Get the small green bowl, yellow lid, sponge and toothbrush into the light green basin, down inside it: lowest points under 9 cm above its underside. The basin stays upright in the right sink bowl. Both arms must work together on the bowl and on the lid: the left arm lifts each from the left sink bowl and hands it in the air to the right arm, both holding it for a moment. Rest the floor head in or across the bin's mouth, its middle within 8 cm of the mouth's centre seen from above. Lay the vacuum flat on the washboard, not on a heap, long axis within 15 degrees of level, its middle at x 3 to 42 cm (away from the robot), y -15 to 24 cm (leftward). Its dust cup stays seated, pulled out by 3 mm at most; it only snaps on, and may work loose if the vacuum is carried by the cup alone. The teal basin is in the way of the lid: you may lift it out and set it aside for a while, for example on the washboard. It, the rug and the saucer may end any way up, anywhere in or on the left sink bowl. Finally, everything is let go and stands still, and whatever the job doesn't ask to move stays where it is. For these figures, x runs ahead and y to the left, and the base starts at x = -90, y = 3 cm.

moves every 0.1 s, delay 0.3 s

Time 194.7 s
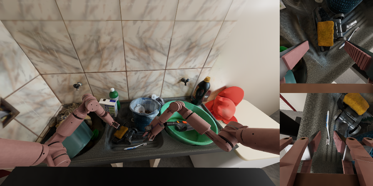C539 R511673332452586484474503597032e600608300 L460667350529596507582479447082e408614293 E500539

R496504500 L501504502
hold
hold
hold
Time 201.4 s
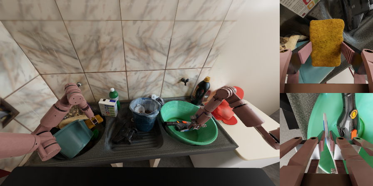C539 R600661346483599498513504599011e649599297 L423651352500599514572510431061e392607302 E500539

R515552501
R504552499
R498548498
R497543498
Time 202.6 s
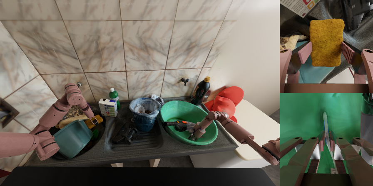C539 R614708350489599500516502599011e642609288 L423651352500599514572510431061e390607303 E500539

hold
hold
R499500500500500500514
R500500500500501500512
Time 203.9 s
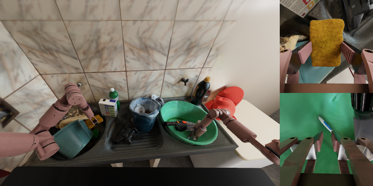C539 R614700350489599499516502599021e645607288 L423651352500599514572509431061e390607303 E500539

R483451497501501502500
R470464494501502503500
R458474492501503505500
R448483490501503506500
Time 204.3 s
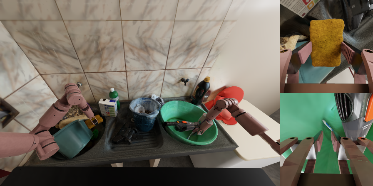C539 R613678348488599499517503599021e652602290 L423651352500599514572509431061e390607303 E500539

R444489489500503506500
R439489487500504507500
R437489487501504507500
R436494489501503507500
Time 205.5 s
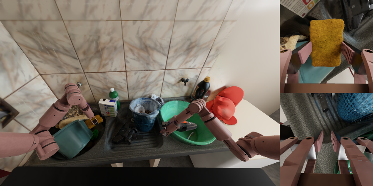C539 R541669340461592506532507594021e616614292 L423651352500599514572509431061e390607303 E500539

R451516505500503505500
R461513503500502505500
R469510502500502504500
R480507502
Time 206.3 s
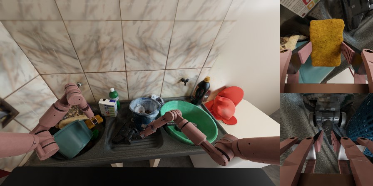C539 R505681344450586510539512591021e592614288 L423651352500599514572509431061e390607303 E500539

hold
Re501503500 Le501502502
Re501504500 Le501502502
Re501505501 Le501503503
Re501506501 Le501503503
Re500505500 Le501503502
Re501504500 Le501502502
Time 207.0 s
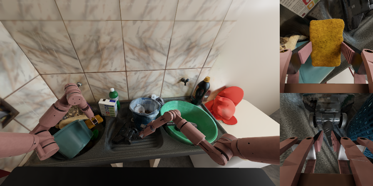C539 R504682344450586510539512591021e591614289 L423651352500599514572509431061e390607303 E500539

Re501504501 Le501502503
Re501505501 Le501502504
Re501506501 Le501503504
Re500505500 Le501503502
Re501503500 Le501501502
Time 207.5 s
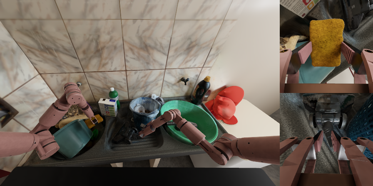C539 R504680344450586510539512592021e591613289 L423650352500599514572510431061e390606304 E500539

Re501504501 Le501502503
Re501505501 Le501502503
Re501506501 Le501503504
Re500505500 Le501503502
Re501504500 Le501502502
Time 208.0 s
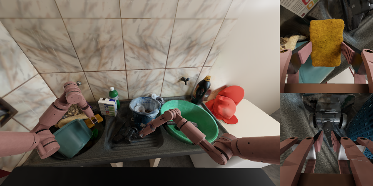C539 R497680344450586511540512591021e583614288 L416650353500599514570510430061e383607306 E500539

Re501504501 Le501502503
Re501505501 Le501502504
Re501506501 Le501503504
Re500504500 Le501502502
Re500502500 Le501500501
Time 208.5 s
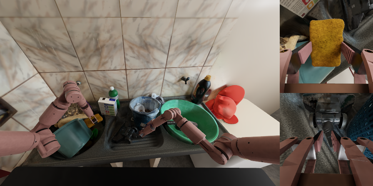C539 R497679344450586511540512591021e583614288 L416648353500599514570510430061e383606306 E500539

Re501501500 Le501500502
Re501501500 Le501500502
Re501501500 Le501500501
hold
hold
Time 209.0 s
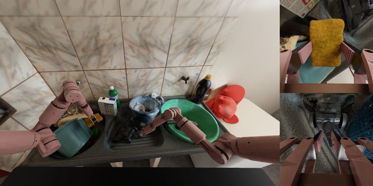C539 R500681343450586511541512590021e586617286 L419650353500599514570510429061e386609308 E500539

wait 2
R498503501500500501540
R495507501500500501540
R494511502499500500528
R493511503499500500509
R491513503
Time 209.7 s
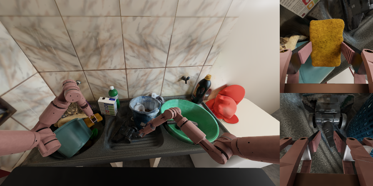C539 R500682344450586512541512590042e585617286 L419650353500599514570510429061e386609308 E500539

R490516503
R487522503
R484527503
R487523501
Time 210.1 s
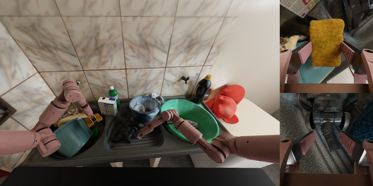C539 R496687345450586511541513590060e582615287 L419650353500599514570510429061e386609308 E500539

R490515501
R494511501
R495508501
R497504500
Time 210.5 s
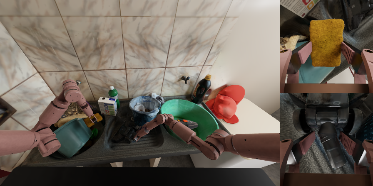C539 R491697346450586511541513590060e576612289 L419650353500599514570510429061e386609308 E500539

hold
hold
hold
R500500500500500500486
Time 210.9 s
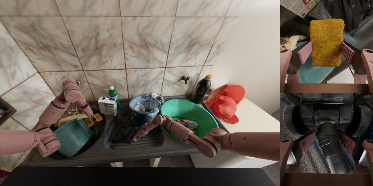C539 R489699347450586511541513590060e573609290 L419650353500599514570510429061e386609308 E500539

R500500500500500500486
R498500500500500500490
R496500501
R495499501
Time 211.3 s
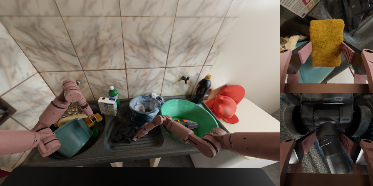C539 R489699347450586511541513590052e573609290 L419650353500599514570510429061e386609308 E500539

R495499500
R497499500
hold
hold
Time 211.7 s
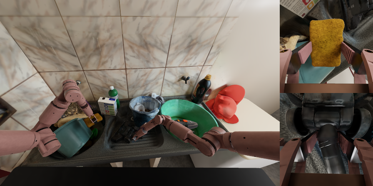C539 R488699347450586511542513590047e572608291 L419650353500599514570510429061e386609308 E500539

hold
R499501500500500500460
R500500500500500500460
R500500500500500500460
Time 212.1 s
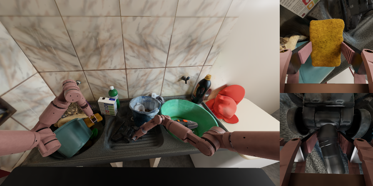C539 R487699347450586511541513590047e571608291 L419650353500599514570510429061e386609308 E500539

R500501500501500500460
R500500499500500500460
hold
R500495497
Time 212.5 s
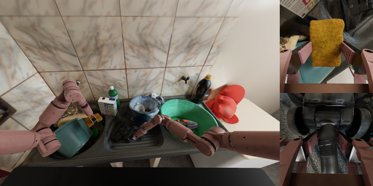C539 R488699348450586511541512590044e571608291 L419650353500599514570510429061e386609308 E500539

R501489495
R502476490
R503464484
R504451483
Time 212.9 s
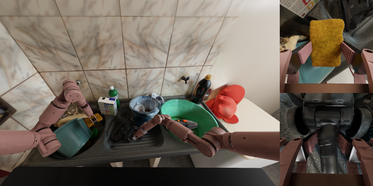C539 R487697347450586511541512590044e572609290 L419650353500599514570510429061e386609308 E500539

R505443483
R506439488
R506437491
R506438493
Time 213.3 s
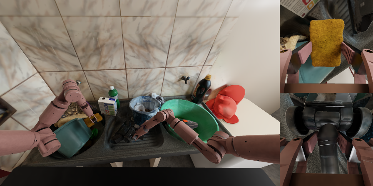C539 R490680340451586510542513590044e578614287 L419650353500599514570510429061e386609308 E500539

R506438494500500499490
R505436496
R504436496
R513443499500500500490
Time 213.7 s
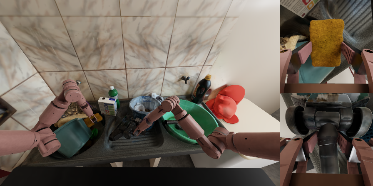C539 R493654335452587510541513590044e578611291 L419650353500599514570510429061e386609308 E500539

R520448502
R531458509499501499490
R541467514498501498490
R545477518499501498490
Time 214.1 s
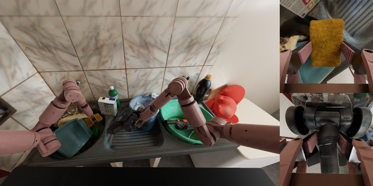C539 R497628333452587509541513590044e574602300 L419650353500599514570510429061e386609308 E500539

R546484519499501498490
R539490516
R531494513499501498490
R521496508
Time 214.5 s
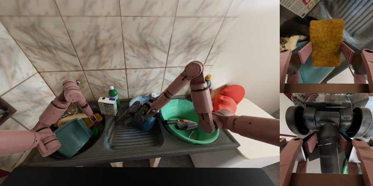C539 R514615339454589507543515589044e579594309 L419650353500599514570510429061e386609308 E500539

R511497504
R506499502
R502501501e506498503
Re505498503
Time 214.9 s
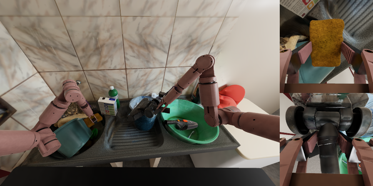C539 R526612343456590506544516589044e585592313 L419650353500599514570510429061e386609308 E500539

hold
hold
hold
hold
